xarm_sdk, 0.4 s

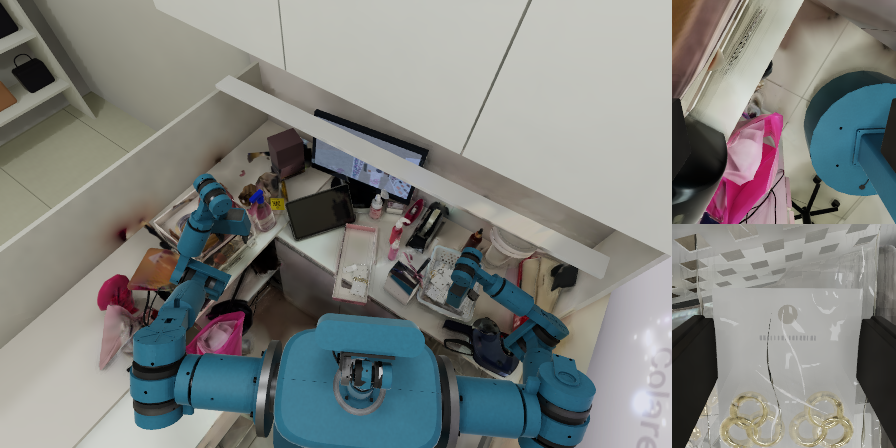R 401 -376 58, -4 -17 -98, -84 54 -6, 51. L 470 405 230, 4 -3 -100, -2 -100 3, 72. Camera -110 48 1288, 53 2 -85, 8 -100 2
right.set_servo_cartesian([401.4, -375.6, 58.0, -176.4, -9.7, -123.7])
right.set_gripper_position(601)
left.set_servo_cartesian([469.5, 405.5, 230.3, 178.3, -2.0, -1.3])
left.set_gripper_position(850)

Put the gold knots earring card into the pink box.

right.set_servo_cartesian([401.4, -337.3, 108.1, -178.8, -5.4, -116.0])
right.set_gripper_position(560)
left.set_servo_cartesian([469.7, 405.3, 230.3, 178.3, -2.1, -1.3])
